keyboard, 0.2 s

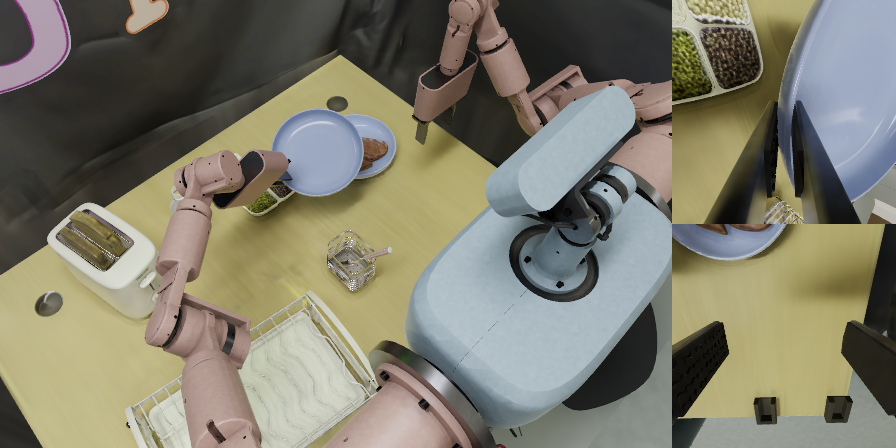R 232 955 858, -2 100 2, 74 0 67, 82. L -116 988 736, 42 71 56, 70 -65 30, 8. Camera 1131, 0 85 53, 100 0 0

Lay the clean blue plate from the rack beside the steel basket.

L> f1 q1 x8
